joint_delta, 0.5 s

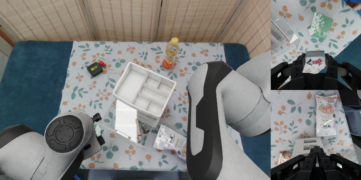R joints -48 -38 36 -151 38 109 40, 359 -253 264, 0 27 -96, -86 49 13, 1. L joints -9 -38 -16 -168 9 141 78, 342 148 223, 27 17 -95, -47 88 2, 42. Camera 189 -43 869, 40 -1 -92, -5 -100 -1

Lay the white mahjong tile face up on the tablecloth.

R500500500500500500500499 L581503487422517563382460
